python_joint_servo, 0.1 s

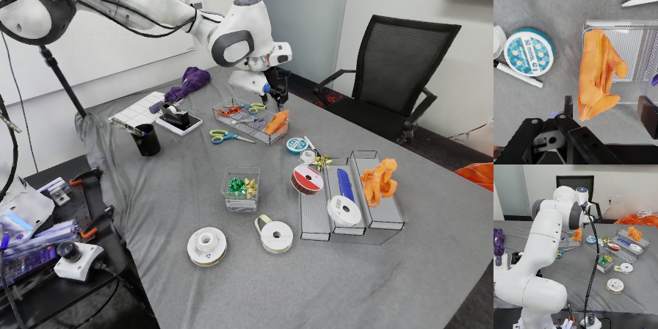R joints -12 49 3 -75 5 140 -25, 802 -124 153, 27 5 -96, -17 99 0, 66. Camera 301 -730 599, 38 63 -68, 81 -58 -8
arm.servo_j([-0.217, 0.855, 0.058, -1.315, 0.090, 2.438, -0.442])
arm.gripper.move(0.066)

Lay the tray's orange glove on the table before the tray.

arm.servo_j([-0.216, 0.858, 0.057, -1.315, 0.089, 2.438, -0.441])
